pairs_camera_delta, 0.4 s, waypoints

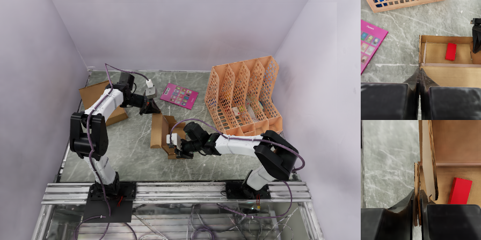R -13 172 948, -76 36 55, -3 -85 52, 8. L -104 -44 933, 90 21 38, 3 84 -54, 0. Camera 943, 4 -52 -85

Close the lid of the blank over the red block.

R: position x=+0 y=+0 z=+0 rotation rx=+0.0 ry=+0.2 rz=+0.2 grip=-8 | L: position x=+10 y=+1 z=-6 rotation rx=-0.2 ry=-17.4 rz=+10.8 grip=-1
